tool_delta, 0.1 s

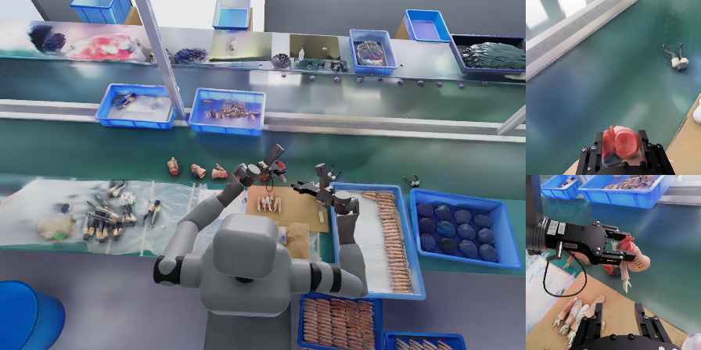R 192 1214 635, -65 49 58, 75 35 55, 40. L 121 1237 751, 60 59 53, 65 3 -76, 46. Camera 1328, 2 87 49, 100 -2 0

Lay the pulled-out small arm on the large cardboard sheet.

R492487527505500502499 L490508481493507505455
